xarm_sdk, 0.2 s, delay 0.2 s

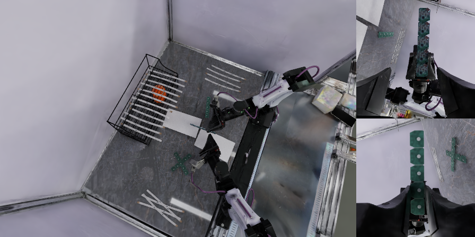R 264 -12 175, 73 65 -21, -27 0 -96, 23. L 231 41 168, 71 -66 -26, 31 -4 95, 81. Camera 305 291 1142, 12 -28 -95, -91 -42 1
right.set_servo_cartesian([264.4, -11.6, 175.0, -102.2, 9.8, -50.8])
right.set_gripper_position(241)
left.set_servo_cartesian([231.5, 41.0, 168.2, 105.2, 9.8, 49.7])
left.set_gripper_position(850)

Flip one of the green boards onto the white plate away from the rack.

right.set_servo_cartesian([263.9, -12.1, 173.7, -102.6, 9.9, -50.8])
right.set_gripper_position(0)
left.set_servo_cartesian([234.1, 26.3, 184.2, 101.5, 9.2, 48.9])
